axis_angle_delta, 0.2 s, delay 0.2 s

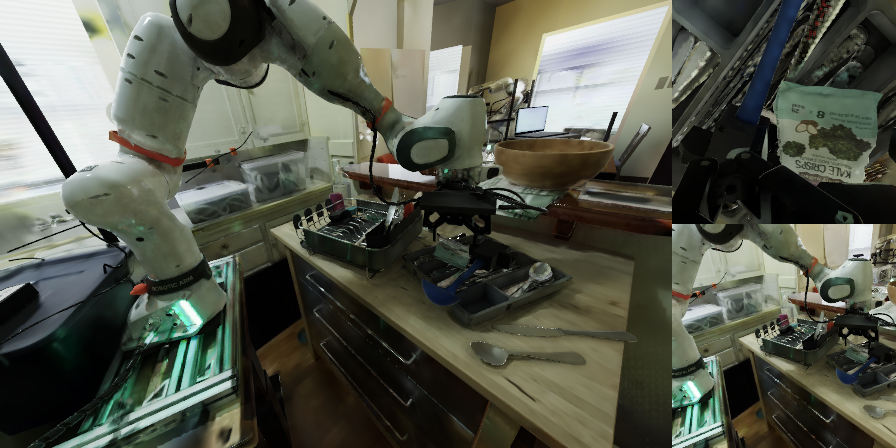R 664 -197 114, 12 2 -99, -57 82 -5, 84. Camera 212 -554 444, 31 85 -43, 92 -38 -10

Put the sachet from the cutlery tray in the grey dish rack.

position: -0.1 0.1 -0.8; rotation: -0.78 0.25 -0.58 0.2
